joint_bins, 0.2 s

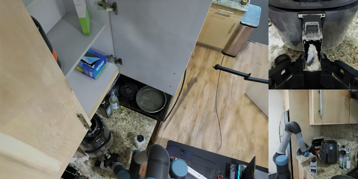R joints -159 -66 137 -204 -118 27, 477 207 104, 73 -21 -65, -29 -96 0, 29. Camera 152 326 1603, 29 -42 -86, -82 -57 0

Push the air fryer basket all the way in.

126 129 126 128 129 126 0
